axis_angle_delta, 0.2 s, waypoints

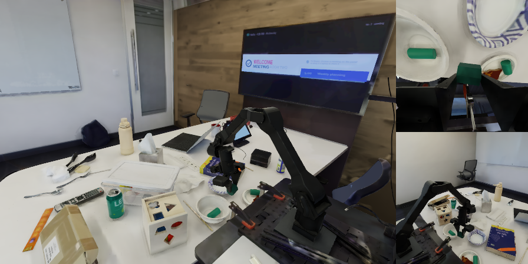R 337 -81 108, -27 -10 -96, 9 -99 8, 40. Camera -87 566 659, 67 -65 -35, -68 -73 4

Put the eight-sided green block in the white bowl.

position: 2.4 5.9 0.2; rotation: 0.75 -0.49 -0.45 4.3; gripper: 3.5
